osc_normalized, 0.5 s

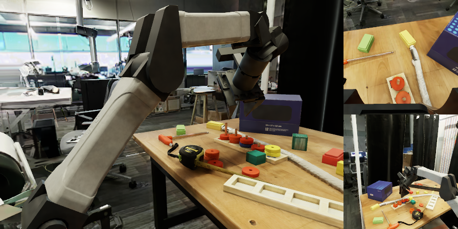R 513 90 100, 33 66 -68, 93 -37 9, 48. Camera 14 -326 234, 54 82 -20, 83 -55 -2

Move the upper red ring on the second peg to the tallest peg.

[-0.021, -0.256, -0.145, -0.053, 0.086, 0.006, -0.30]
